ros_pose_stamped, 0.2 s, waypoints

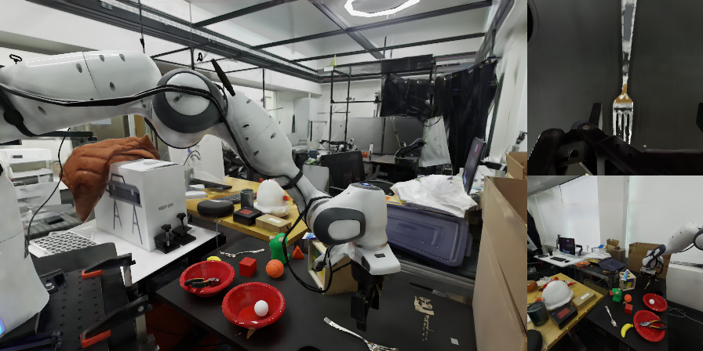R 686 -271 58, 4 -7 -100, 97 23 2, 86. Camera 151 -569 546, 57 80 -21, 81 -58 -1
pose: {position: {x: 0.6857, y: -0.2714, z: 0.0579}, orientation: {x: 0.620, y: 0.784, z: -0.015, w: 0.037}}
gripper: {position: 0.0863}

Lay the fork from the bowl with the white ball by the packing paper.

pose: {position: {x: 0.6697, y: -0.2621, z: 0.1218}, orientation: {x: 0.617, y: 0.787, z: -0.018, w: 0.020}}
gripper: {position: 0.0877}
